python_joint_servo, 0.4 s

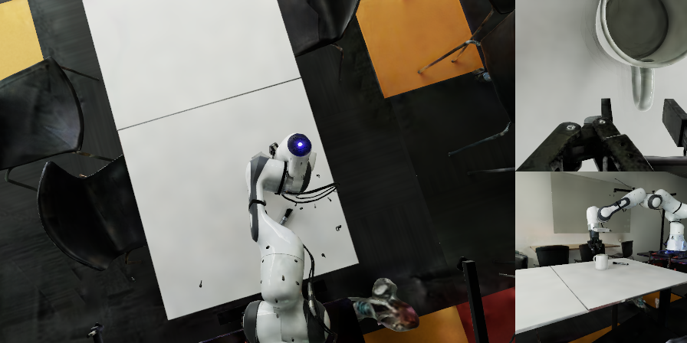R joints -7 62 -18 -61 25 116 47, 727 -202 119, -3 14 -99, 97 23 0, 47. Camera 613 -89 1557, 8 -2 -100, -31 -95 0
arm.servo_j([-0.122, 1.090, -0.313, -1.057, 0.438, 2.016, 0.826])
arm.gripper.move(0.047)

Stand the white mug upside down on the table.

arm.servo_j([-0.115, 1.126, -0.321, -1.022, 0.419, 2.044, 0.829])
